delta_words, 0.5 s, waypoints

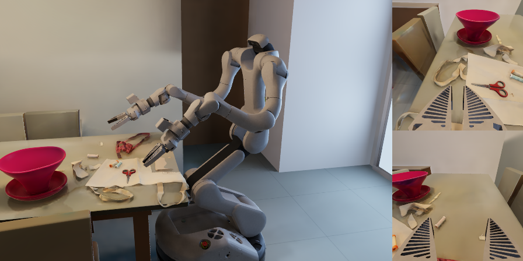R -479 666 1915, -84 42 -34, -36 3 93, 119. L -223 687 1464, -71 67 -21, -29 0 96, 25. Base. Camera 813, 0 34 94, 100 0 0

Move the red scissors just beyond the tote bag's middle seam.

R right 0 tipaway 0 L right 0 tipaway 0 open 1 B524506500
